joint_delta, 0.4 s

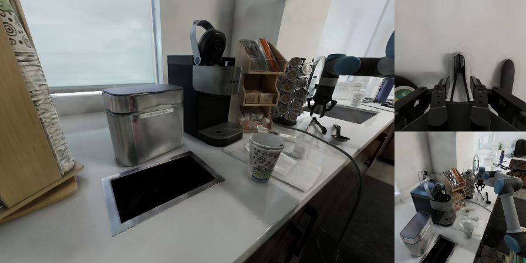R joints -234 -42 53 -99 -90 14, 578 -557 59, -2 3 -100, -93 -38 0, 35. Camera 279 493 305, 74 -54 -40, -58 -81 3

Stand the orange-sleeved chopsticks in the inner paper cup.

R500496500501500500501
